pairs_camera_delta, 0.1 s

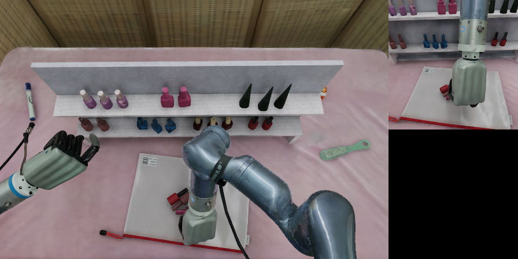R 13 210 758, 27 -19 94, 8 98 18, 39, tips -30 93 117, -47 129 135, -43 80 86, -55 81 70, -70 83 57. L -242 16 643, 37 -51 78, 86 -14 -49, 25, tips 5 94 116, 22 120 139, 25 80 89, 38 82 73, 54 83 61. Camera 857, 0 -36 -93

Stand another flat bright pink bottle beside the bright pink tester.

R: position x=-4 y=+17 z=+16 rotation rx=+0.0 ry=-0.3 rz=-0.1 grip=+7 thumb thumb_x=+0 thumb_y=+0 thumb_z=+0 index index_x=+0 index_y=+0 index_z=+0 ring ring_x=+0 ring_y=+0 ring_z=+0 | L: position x=+0 y=+0 z=+0 rotation rx=+0.0 ry=+0.1 rz=+0.0 grip=+7 thumb thumb_x=+0 thumb_y=+0 thumb_z=+0 index index_x=+0 index_y=+0 index_z=+0
